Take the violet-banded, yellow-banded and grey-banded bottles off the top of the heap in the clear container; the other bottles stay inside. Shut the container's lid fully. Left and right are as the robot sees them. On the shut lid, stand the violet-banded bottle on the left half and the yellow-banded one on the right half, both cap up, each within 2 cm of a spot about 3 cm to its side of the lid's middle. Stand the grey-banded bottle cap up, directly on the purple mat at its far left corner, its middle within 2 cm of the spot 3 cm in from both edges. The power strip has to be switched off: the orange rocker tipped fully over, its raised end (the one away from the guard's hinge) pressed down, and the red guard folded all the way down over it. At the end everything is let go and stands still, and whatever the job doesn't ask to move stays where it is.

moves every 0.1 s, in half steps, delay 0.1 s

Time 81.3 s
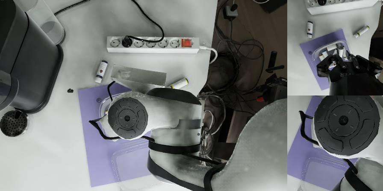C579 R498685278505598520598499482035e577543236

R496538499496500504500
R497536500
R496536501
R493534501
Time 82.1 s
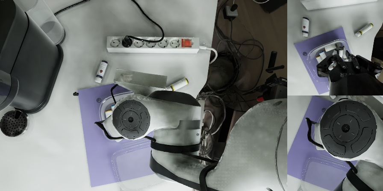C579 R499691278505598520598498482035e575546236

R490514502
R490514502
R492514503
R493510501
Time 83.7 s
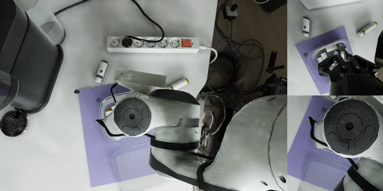C579 R498692278503598519598501481023e574547238

R501500499500498500477
R501500499500498500477
hold
hold
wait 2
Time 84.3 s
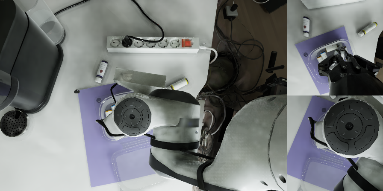C579 R498692278503598519598500482023e574547238

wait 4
R501468499
R504436499
R515418493496510501490
R531406486492520503490
R555416475486532506490
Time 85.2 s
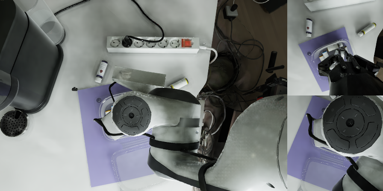C579 R497688278502598518598502480023e576545237

R575430467482542507490
R589448464480548509490
R593456462479554507490
R590464462479556507490
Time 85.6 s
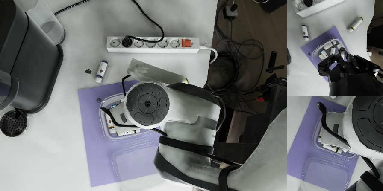C579 R504681274501600509592503462023e584537236

R587468462477556509490
R585472462479556507490
R585474462479556507490
R582476462479556504490
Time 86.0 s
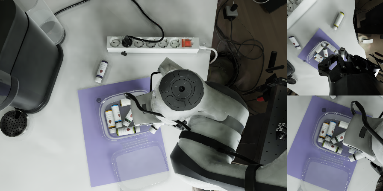C579 R516679268498600497579499438023e592532236

R580478461480556503490
R573488465479554502490
R566496470477554500490
R554514474477554497490
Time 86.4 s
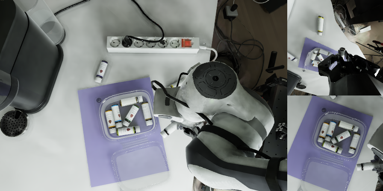C579 R526680263495599485559491420023e598529236

R544530481477554497490
R530542487479548496490
R518550490482540496490
R510550496486530494490
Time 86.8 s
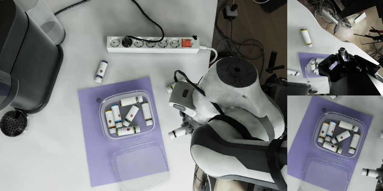C579 R533684260491597476536480409023e598529237

R500548500490520496490
R489540503494510497490
R479530504496506501490
R476524504
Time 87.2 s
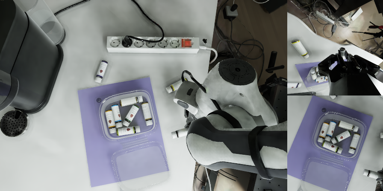C579 R536691259491596472526475407023e594532240

R477520506
R479520507
R480518506
R480518506
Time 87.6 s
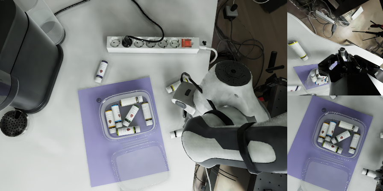C579 R535694259491596472525475406023e591534242

R482512504
R482506504
R482502504
R482500504
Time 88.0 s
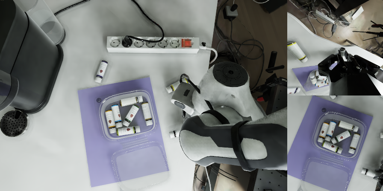C579 R535696259491596472525475407023e589536243

R482498504
R483498503
R486500503
R492500503
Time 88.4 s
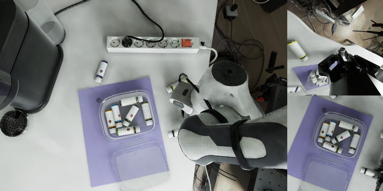C579 R534696259490595472525475407023e589536244

hold
hold
hold
R501498496
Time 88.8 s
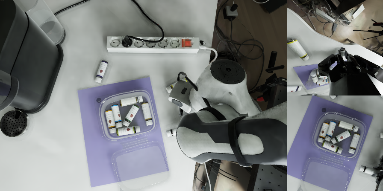C579 R533696260490595472525475407023e589536244

R501498496
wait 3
R486498494
R472498492
R472498492
R467502490
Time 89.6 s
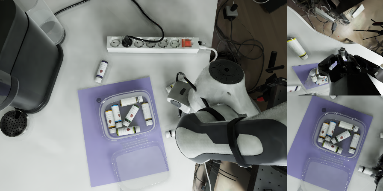C579 R531696259489595471526474407023e589537244

R467506490501502496490
R469506489
R476508493
R482508496
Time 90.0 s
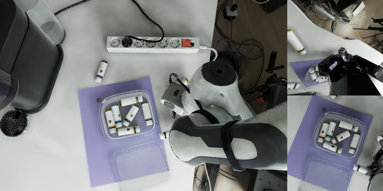C579 R527695258488595470526474407023e587537244

R484506499
R483506500
R483506500
R482506499503500494490
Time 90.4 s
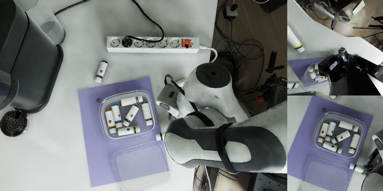C579 R524696257488595470525474407023e586538244

R489506500503500494490
R494506503503500494490
R499506504503500494490
R501506504503500494490
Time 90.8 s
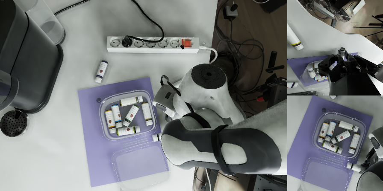C579 R522696256488595470525473407023e585539243

R501504504503500494490
R503504506503500494490
R501504504503500494490
R501504504
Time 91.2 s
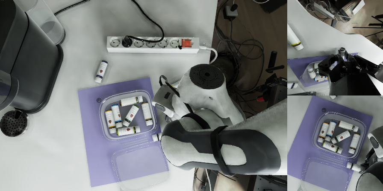C579 R522696256489595470525474407023e585539244

R503502503
hold
hold
hold
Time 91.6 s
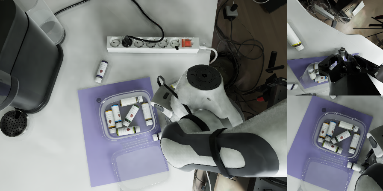C579 R522697257491595471524474407023e584539243

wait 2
R501498490
R505500480
R508498472
R510498465
R514496460
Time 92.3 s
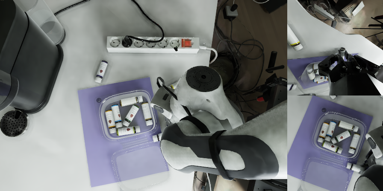C579 R522697255491595471525474407023e584539243

R515492459
R517482460
R517472460
R517456460501504504490
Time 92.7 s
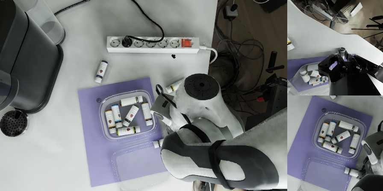C579 R523697250493595470526472407023e584539241

R517444463503504506490
R517432472503504506490
R515424479501504507490
R515422490500504506490
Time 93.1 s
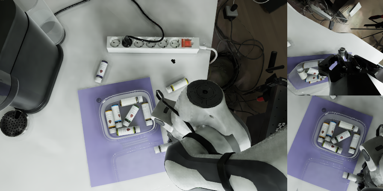C579 R523693247492595470525473407023e587536239

R516422498
R513426510
R513432521
R510440530
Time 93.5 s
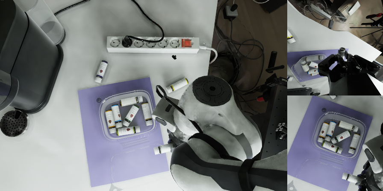C579 R522684247491595470525473407023e593532236

R507446535
R505454541
R498458545
R493466550
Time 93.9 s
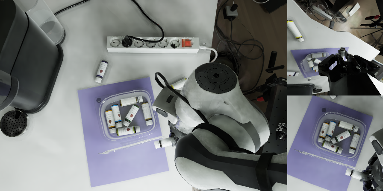C579 R522679252491595470524473407023e597529235

R491474552
R489482554
R486492554
R485506552
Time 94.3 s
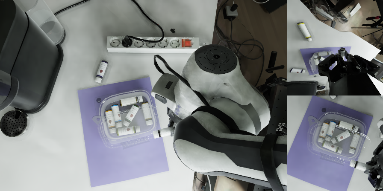C579 R521675259490595471524474406023e598529237

R484518551
R491518544
R496514538
R509500520500494503490
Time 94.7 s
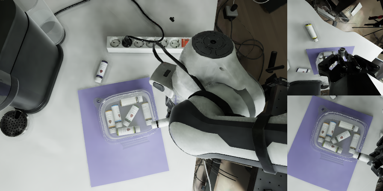C579 R520676266490595471522474406023e597531239

R520486505500492503490
R522488469501488504490
R525494438501484504490
R525498423503484506490
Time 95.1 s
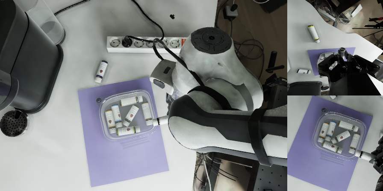C579 R521678266491595471524473407023e596531240

R526500408504482507490
R525502404506482508490
R523504405506482508490
R523504402506484508490
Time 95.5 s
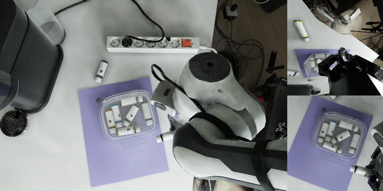C579 R524680254495596471532474409023e596530237

R520506402504484510490
R520504405503486508490
R520506405503486508490
R522506406504486510490
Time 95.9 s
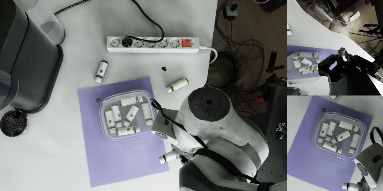C579 R526683240498596472540475412023e596530233

R522506409504486510490
R521520428503488508490
R518530448503492508490
R512536467501494507490
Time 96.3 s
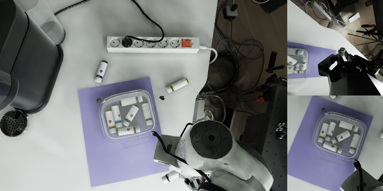C579 R528686227498596473546477414023e594530230

R510542484501498507490
R506544494
R504540499
R500532500
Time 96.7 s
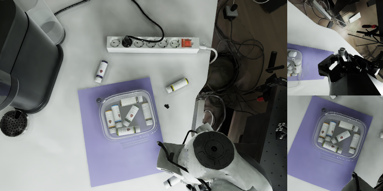C579 R529691224498597474548478415023e591532229

R496526499
R492522500
R492522500499500507490
R492522500
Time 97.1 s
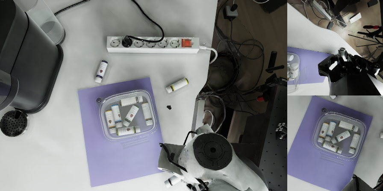C579 R530695224498597474548478415023e588534230

R493516501
R493512501
R493506501
R493502501
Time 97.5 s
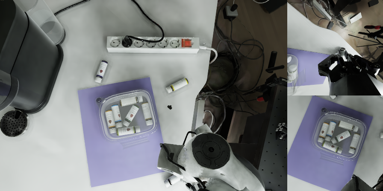C579 R530697224498597474549478415023e586536231

R494500500
R494500500
hold
hold
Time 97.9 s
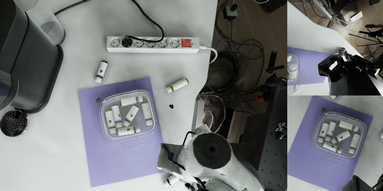C579 R529697224496596474549479415023e585536232

hold
hold
hold
hold
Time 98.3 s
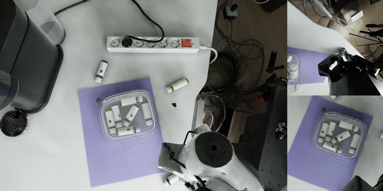C579 R529698224495596474549479415023e585536232

hold
R503498500501500499533
R501498501501500499533
R501498501501500499533
R501498501501500499524
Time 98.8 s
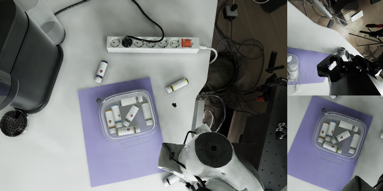C579 R529698224495596474549479415038e585536232

R501498501501500499511
hold
hold
hold
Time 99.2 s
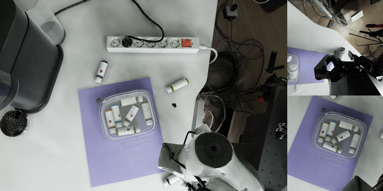C579 R529698224495596474549479415056e585536232

hold
hold
hold
hold
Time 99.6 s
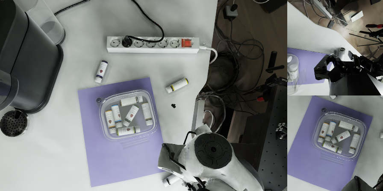C579 R529698224496597474548479415056e585536232

hold
hold
hold
hold
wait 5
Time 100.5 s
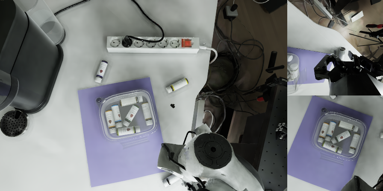C579 R529697224496597474549480415056e585536232

hold
R500498497510498487500
R497496497521498476500
R490492493529496467500
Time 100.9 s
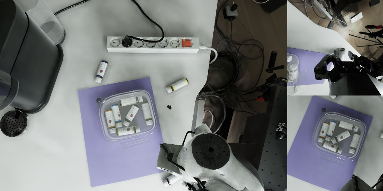C579 R530698225500597476549479415056e585536230

R480488483534496466500
R473490482535494467500
R472496489535494464500
R472504495535494464500
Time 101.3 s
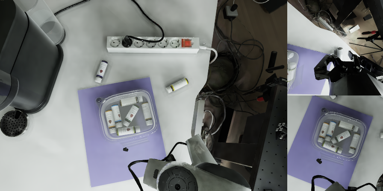C579 R530694223519598493547485413056e585536220

R469516500535494461500
R467530502535494461500
R465540499536494460500
R463546498536492460500
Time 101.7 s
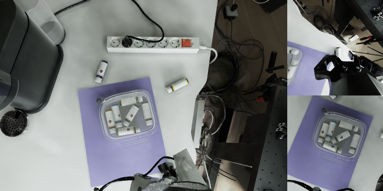C579 R530690222538592510546491412056e581539213

R462550496536492460500
R462550493535490459500
R463550492535490459500
R466548492524492470500
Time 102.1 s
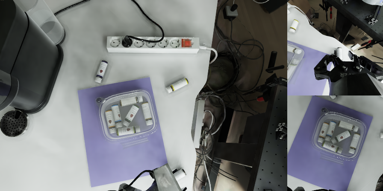C579 R528691222556578527547498412056e572549206

R470548493514494483500
R477544495506496491500
R486534497
R489526494
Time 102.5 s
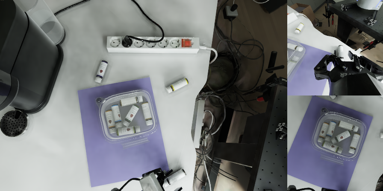C579 R526694222562570535548501412056e566559201

R490526493
R491526492
R496524493
R499518493
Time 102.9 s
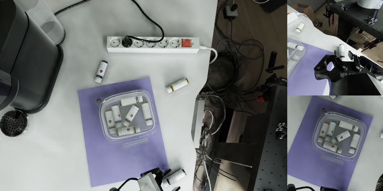C579 R524695222562570536548502412056e565561201

R500510494
R500502494
R500496494
R501494496
